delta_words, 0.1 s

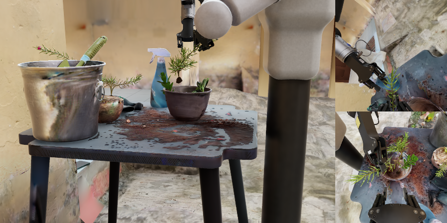R 79 76 1585, -2 75 -67, -99 7 10, 39. L 115 68 1516, -22 56 80, 63 71 -33, 13. Camera 323, 0 20 98, 100 0 0

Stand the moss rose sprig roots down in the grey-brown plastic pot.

R right 0 tipaway 0 open 1 L left 1 down 32 tipaway 0 close 2
